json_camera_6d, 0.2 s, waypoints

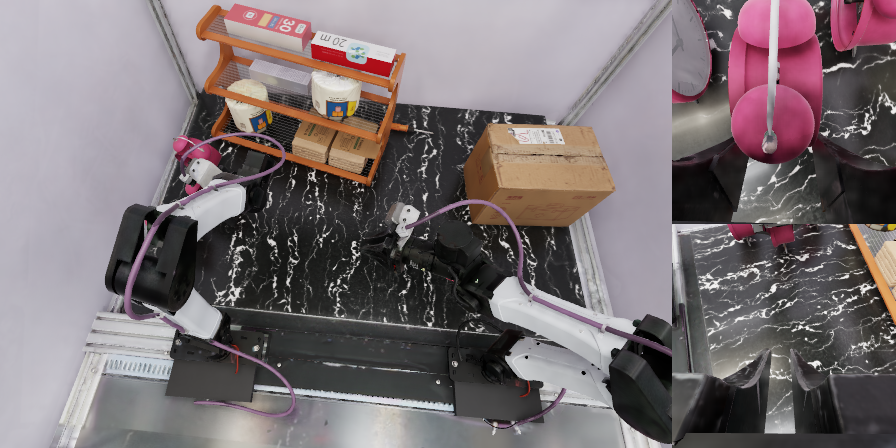R 65 43 773, -88 -28 38, 43 -80 41, 16. L -274 -53 925, -67 -10 73, 41 -87 26, 57. Camera 882, 1 -45 -89
{"right": {"position": [0.065, 0.043, 0.773], "rotation": [-0.191, -0.525, -0.829, 0.431, -0.804, 0.410], "gripper": 0.016}, "left": {"position": [-0.274, -0.053, 0.925], "rotation": [-0.613, -0.480, -0.627, 0.414, -0.872, 0.262], "gripper": 0.057}}

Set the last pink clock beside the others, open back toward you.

{"right": {"position": [0.065, 0.043, 0.772], "rotation": [-0.186, -0.526, -0.830, 0.428, -0.804, 0.413], "gripper": 0.016}, "left": {"position": [-0.284, -0.061, 0.918], "rotation": [-0.576, -0.458, -0.677, 0.397, -0.881, 0.258], "gripper": 0.016}}
